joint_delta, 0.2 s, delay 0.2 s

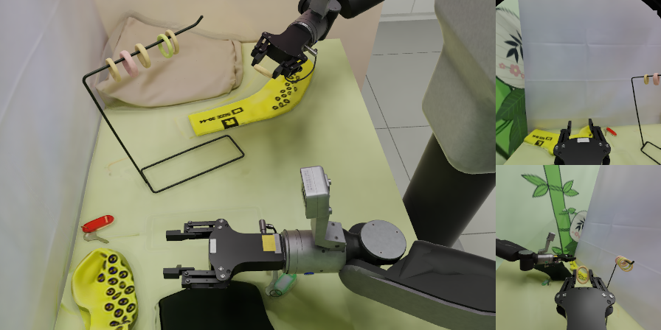R joints -30 49 -6 -115 29 -32 29, 329 -99 238, 51 84 15, 80 -53 26, 30. L joints 11 29 31 -103 -15 -16 34, 474 190 162, 100 0 9, 0 -100 0, 44. Camera 394 460 635, -3 -66 -75, -100 7 -1

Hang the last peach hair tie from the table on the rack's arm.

R559448541571608409532501 L500500500500500500500501
